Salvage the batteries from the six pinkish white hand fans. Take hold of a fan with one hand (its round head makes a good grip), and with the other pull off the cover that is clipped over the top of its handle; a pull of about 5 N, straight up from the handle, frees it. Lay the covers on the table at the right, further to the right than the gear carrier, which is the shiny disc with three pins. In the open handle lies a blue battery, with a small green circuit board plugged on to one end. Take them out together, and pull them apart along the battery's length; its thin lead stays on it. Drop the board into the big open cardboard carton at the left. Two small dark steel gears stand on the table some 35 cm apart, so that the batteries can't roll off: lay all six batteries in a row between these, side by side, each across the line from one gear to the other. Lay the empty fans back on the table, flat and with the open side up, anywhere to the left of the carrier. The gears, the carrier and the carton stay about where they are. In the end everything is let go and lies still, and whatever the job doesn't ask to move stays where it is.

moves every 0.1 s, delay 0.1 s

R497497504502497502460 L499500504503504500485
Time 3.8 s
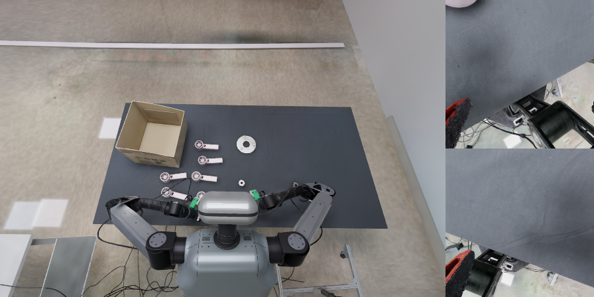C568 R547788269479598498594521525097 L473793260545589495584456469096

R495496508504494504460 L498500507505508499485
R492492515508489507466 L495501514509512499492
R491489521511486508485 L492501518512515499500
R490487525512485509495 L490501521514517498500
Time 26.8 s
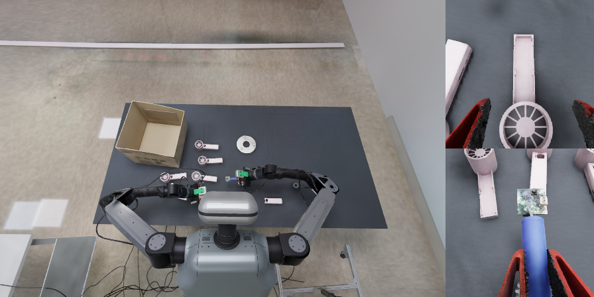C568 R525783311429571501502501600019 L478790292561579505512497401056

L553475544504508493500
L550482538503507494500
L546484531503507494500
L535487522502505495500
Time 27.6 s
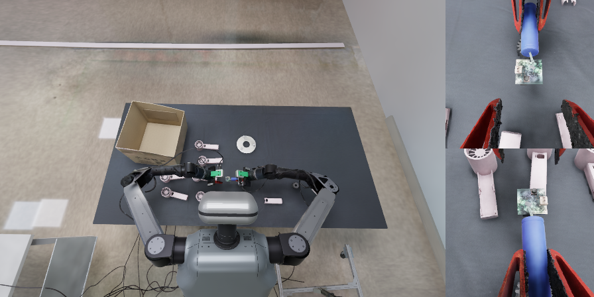C568 R525783311429571501502501600019 L504780312570571500499500400046

L501498501
L501498501
hold
hold
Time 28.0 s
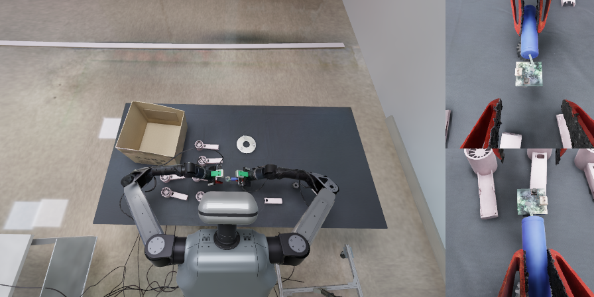C568 R525783311429571501502501600019 L504780312570571500499500400046

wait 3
L507505500
L515511500
L523515498
L527518496
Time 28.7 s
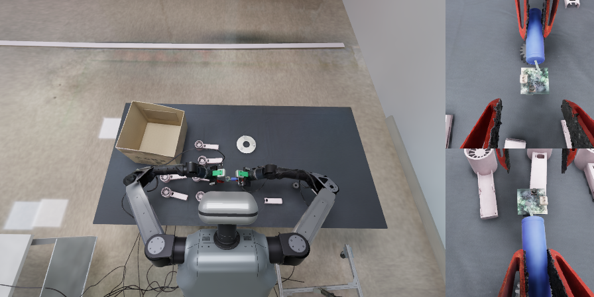C568 R525783311429571501502501600019 L507781314571571501500501400046

L523515495
L519512494
L510508496
L504505497
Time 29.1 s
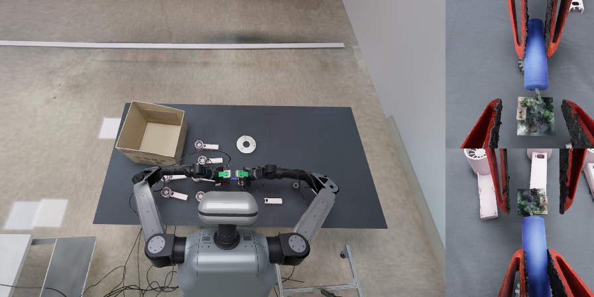C568 R525783311429571501502501600019 L516786313571570500499501400046

L500503498499500501460
L499503499499500501460
L499502499500500501469
L499502500500499500474
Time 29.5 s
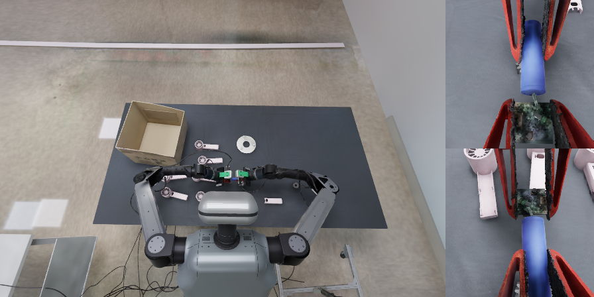C568 R525783312429571501503501600019 L516786313571570499499500400026

L499502499500500500474
L498502499500500500474
R502500500 L495501499
R506500500 L492501499
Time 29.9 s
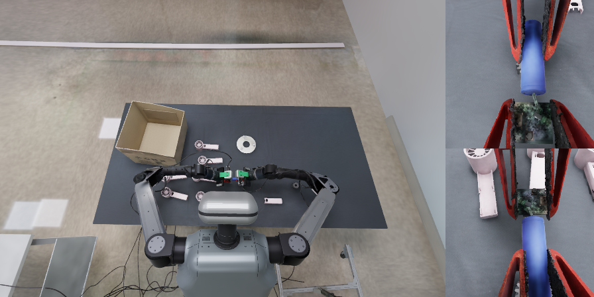C568 R525783311429571501502501600019 L516786313571570499499500400026

R508499501 L489501500
R511500501 L486502501
R513502502 L482503502
R516503504 L477505503500499503490
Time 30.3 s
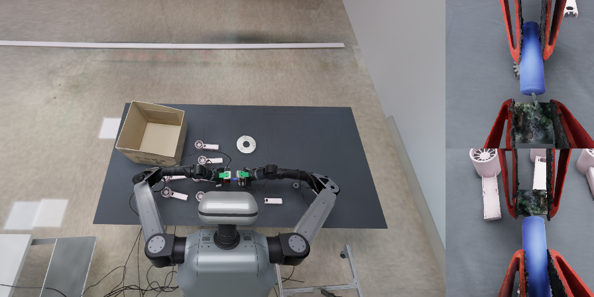C568 R525782310428569500500501600019 L516785311573568498497501400026

R519504505 L472506505500498504490
R523505506501502497490 L468508506500497504490
R523507508501503496490 L464509508500497505490
R519506508500504496490 L465508508499496504490
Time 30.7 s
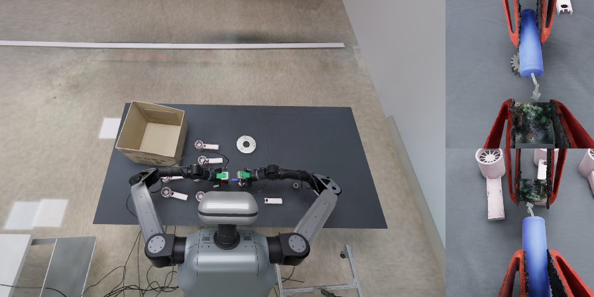C568 R530782311428570501501500600019 L507786312571570499497501400026

R504502502 L485500504
R501502501 L495499502
R501502501 L499498501
R501501501 L500498500
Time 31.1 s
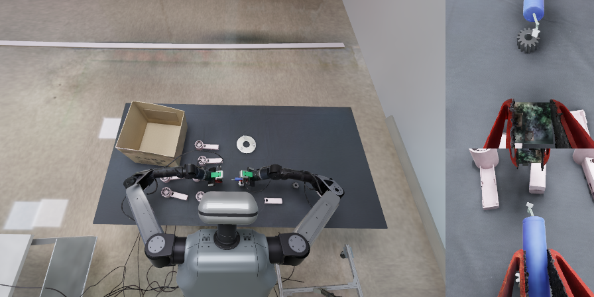C568 R530782311429570501502500600019 L504787313570571499499500400026

L500498500
L500498500
hold
hold
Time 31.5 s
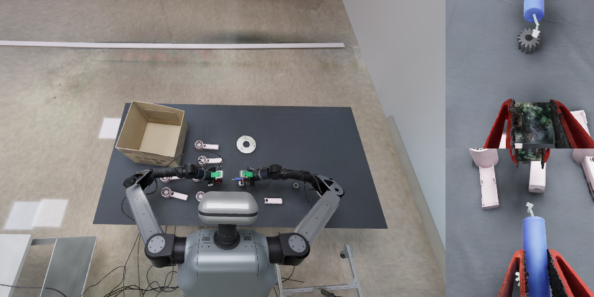C568 R531782311429570501502500600019 L504787313570571500499500400026

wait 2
R503502500499504501490 L492491504
R506503499498509502490 L485483508500499500490
R511505497497515503490 L472470517502497499490
R516508495496519503490 L464462522502496498490
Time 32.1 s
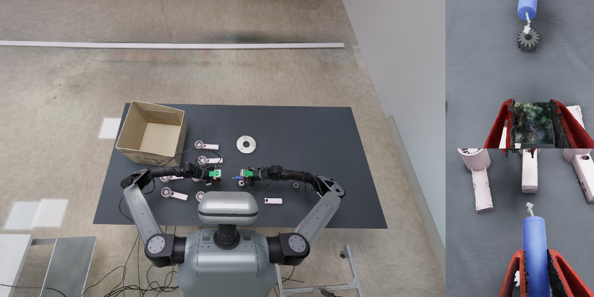C568 R532782313428569507512502599019 L500783314571570499499499400026

R519510495496522504490 L455456527502494499490
R520510495495524504490 L452452530503493499490
R520511493495524504490 L450450531503493499490
R519510492496523504490 L450450531503493499490
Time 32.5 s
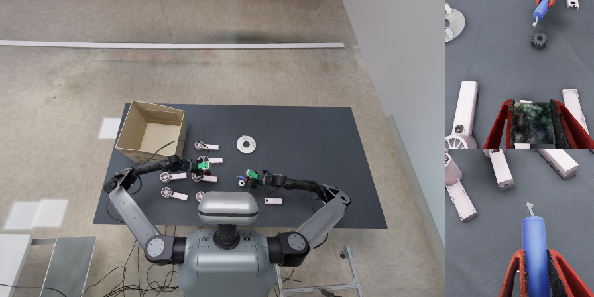C568 R539786313431565530548511587019 L484765322574567502504499400026

R520511492495523504490 L447453533503493499490
R520512492495523504490 L446455532502493499490
R519513493495523503490 L443461533502493499490
R517514492495523503490 L442465533502493499490
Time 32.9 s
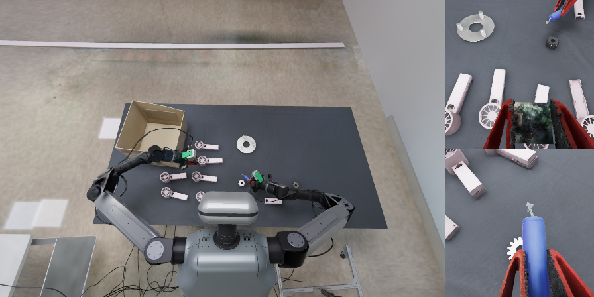C568 R545789312438563547571519567019 L467750331575565507510500400026

R514515493495523504490 L440472534501493499490
R513517492495524504490 L439477534501494498490
R509518492495523504490 L439485533501493498490
R504519492495522505490 L440491532501493499490
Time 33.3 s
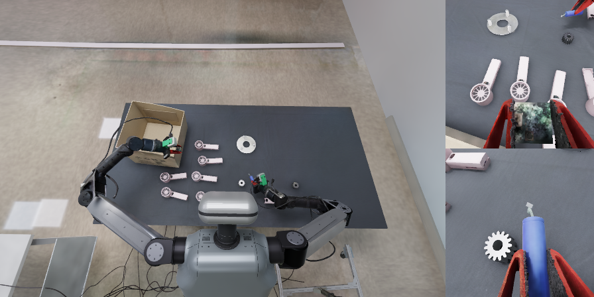C568 R553795311458564564591528532019 L442740346576563514517501402026

R501518493495521504490 L447497528500495499490
R499517494495519504490 L455499525500496499490
R497521495497511503490 L469501520499497499490
R497526496498505501490 L478502516
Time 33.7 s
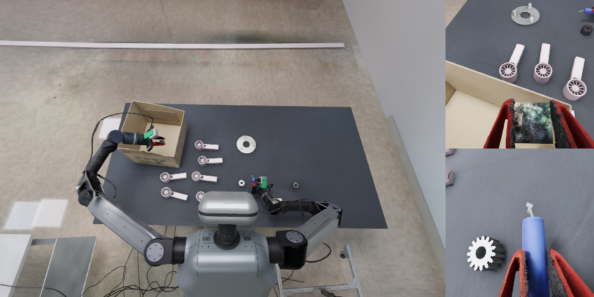C568 R554801310471565570594534507019 L423739355576562519524501403026

R500525496498503500490 L491502509499500499522
R499519497 L501502504500500499522
R499513497 L505501500500501500517
R500510498 L503501499
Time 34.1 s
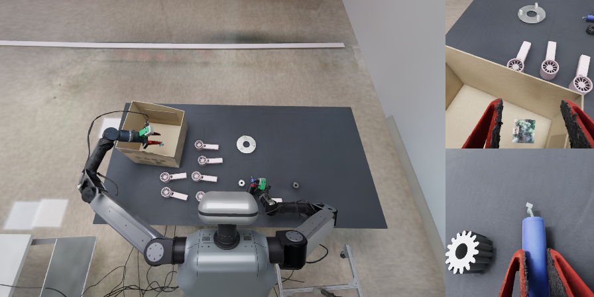C568 R554809310474566570594535502019 L419739358577561520525501403047

R499506498500499500514 L502501500
R499503498500499500509 L502501500
R500502498500500500506 L502501500
R500502498 L502501500
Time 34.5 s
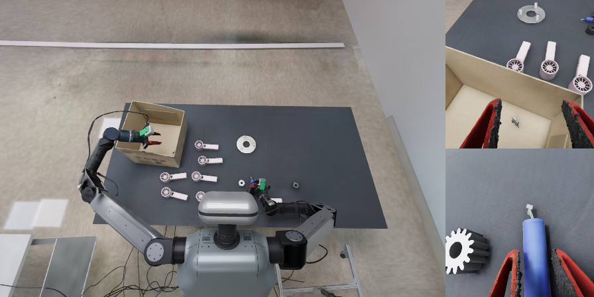C568 R553810310473566571594535503028 L419739358577561520525501403047

R500503497
R501503498
R501502499
R501501499
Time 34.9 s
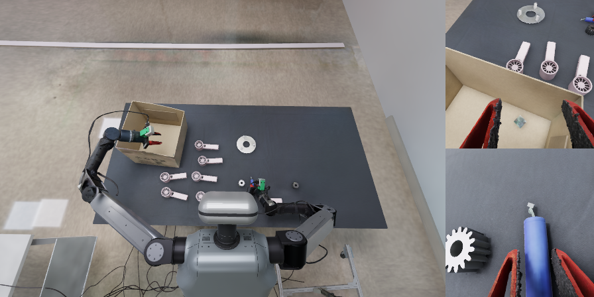C568 R553810310473566571594535503028 L419740358577561520524501403047

R501501499
hold
R500489499 L504499488499499501535
R501478499 L508499477499499502535
R499467500502492499500 L509498459500498503520
R499462503506484498500 L507496448500496504500
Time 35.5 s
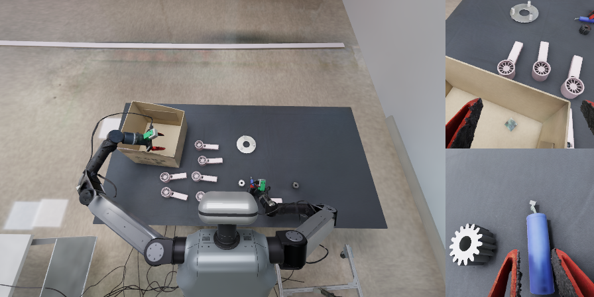C568 R553806308472567569594535504028 L425741352576563518524499403079

R497462503508479498500 L509497438500496505500
R495464502509477497500 L510498436500496506500
R488468502509477496521 L515510438500496505500
R482471501509477496521 L519520445500496505500
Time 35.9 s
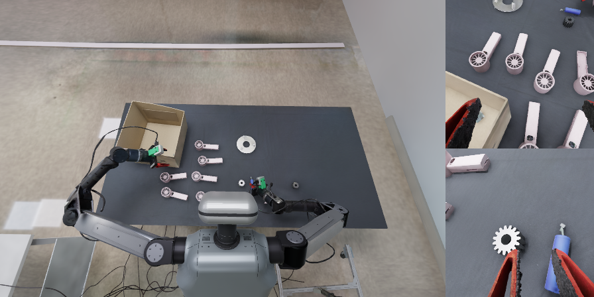C568 R549793308454562564588529536032 L432742329570569519528499404081

R473476500509476498511 L522540459499496505500
R470481499509475498500 L524553473498497505500
R468486499509475498500 L524564486496498505500
R466488500509476498500 L526568495496499505500
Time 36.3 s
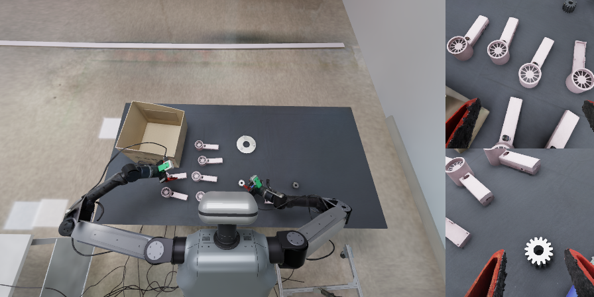C568 R539786306436558550570518569048 L440757316562574525535502406081

R465490500508477498500 L528569500495499504500
R465490499508477498500 L529568501495500504500
R469490500507480499500 L525560502496500504500
R473490500506483499500 L524551501497500503500
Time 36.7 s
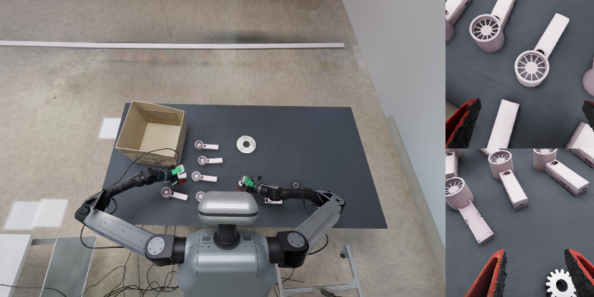C568 R526784305424556533544507589048 L448781318555580524538502408081

R480492500505487499500 L518538501497500502500
R484493500503490500500 L514530500
R491495501502495500500 L508516501
R496496502 L503507500
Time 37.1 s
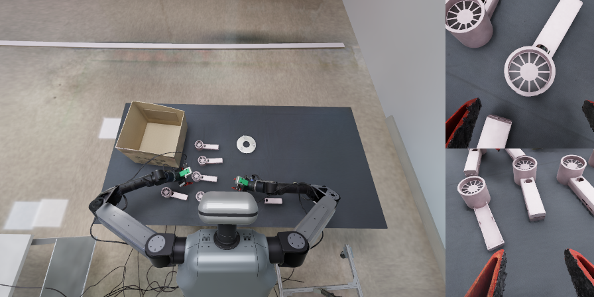C568 R519782304420556523528501596048 L454795319553582522538500407081

R498497501
R499497501 L498501502
R499497501 L499501502
R499498501 L499500502
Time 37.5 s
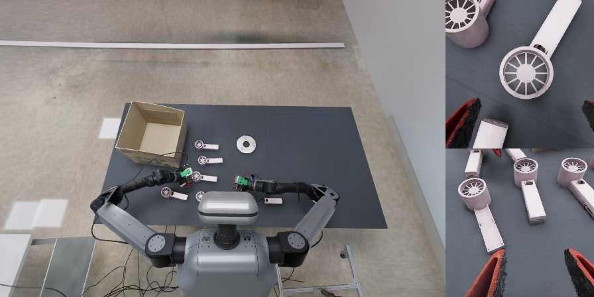C568 R519781305420556523528501596048 L455796318553582522538500407081

hold
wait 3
L506505503
L512510506
L520519506
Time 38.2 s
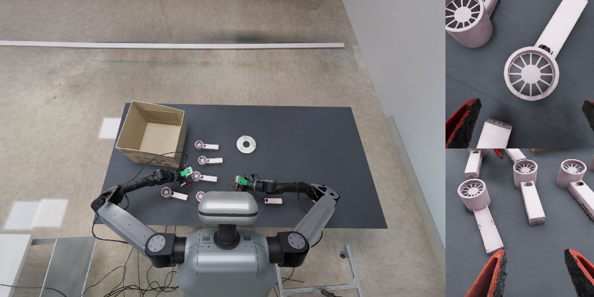C568 R519781305420556523528501596048 L455797320553582523539501408081

L524525506
L522527503
L519527501
L513522500
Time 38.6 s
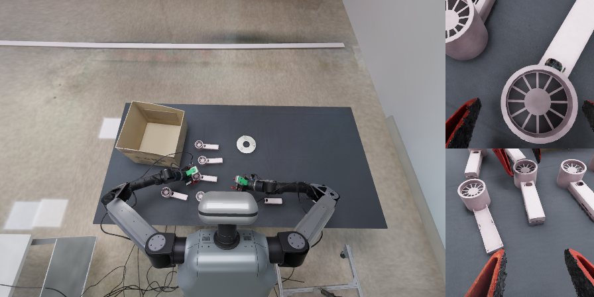C568 R519781305420556523528501596048 L462805323553582523539501408081

L509518498
L506509498
L503504498
L501501499500500500460
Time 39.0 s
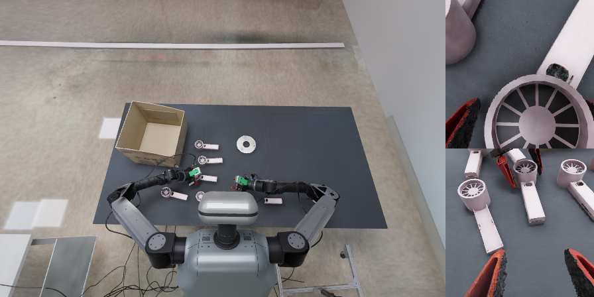C568 R519781305420556523528501596048 L464811324553582522539500408081

L500501499500500501460
L500501498500500500460
L501500498500501500460
L500501498500501501460
